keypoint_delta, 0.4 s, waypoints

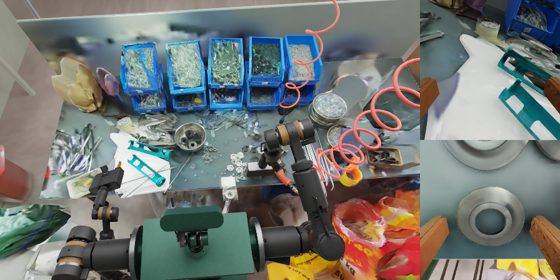R 237 1289 475, 1 100 0, 100 -1 7, 55. L -496 1165 488, -5 40 92, 94 -30 18, 72. Camera 1305, -1 88 48, 100 1 0

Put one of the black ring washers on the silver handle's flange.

R501503500503501502495501500 L500500500500500500500500500
